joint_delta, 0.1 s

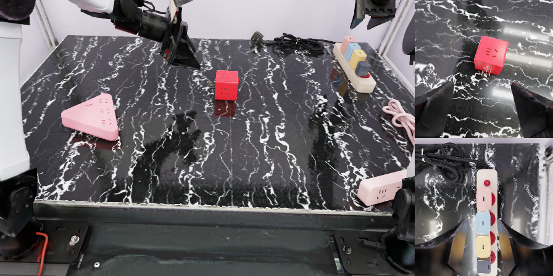R joints -12 148 148 -46 -8 -9, 622 -418 137, 71 0 -70, 0 -100 0, 44. L joints -15 118 82 -6 55 35, 447 54 117, 20 -90 -39, -98 -22 2, 83. Camera -201 4 464, 71 1 -70, 3 -100 1

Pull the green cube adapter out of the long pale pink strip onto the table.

R499502511474499499501 L500500500500500500501
